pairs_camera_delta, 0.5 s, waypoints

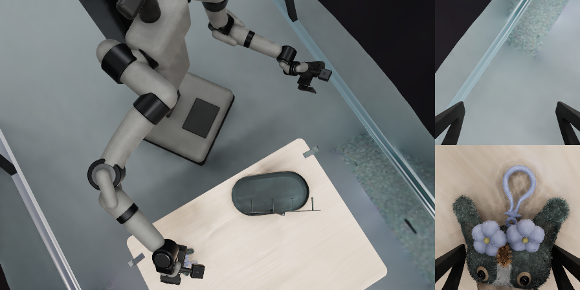R -146 422 1031, 7 19 98, -18 97 -17, 82. L 450 -278 1253, 73 32 61, -43 90 4, 89. Base. Camera 1113, 0 -18 -98

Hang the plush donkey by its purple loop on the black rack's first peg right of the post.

R: position x=-2 y=+0 z=+1 rotation rx=+0.1 ry=+0.0 rz=+0.3 grip=-18 | L: rotation rx=+0.0 ry=+0.0 rz=-0.1 grip=-1 | base forward=+0 left=+0 turn_left=+0.0
